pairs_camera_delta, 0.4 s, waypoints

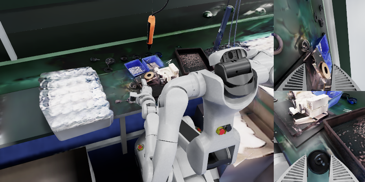R 475 -79 1526, -62 36 70, 36 -66 66, 55. L 36 -35 1416, -9 -42 90, 10 -90 -42, 65. Camera 1081, 0 -71 -71

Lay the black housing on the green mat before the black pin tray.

R: position x=+4 y=+11 z=+9 rotation rx=-0.2 ry=+0.2 rz=+0.1 grip=-11 | L: position x=+0 y=+0 z=-1 rotation rx=+0.1 ry=+0.1 rz=-0.1 grip=+1
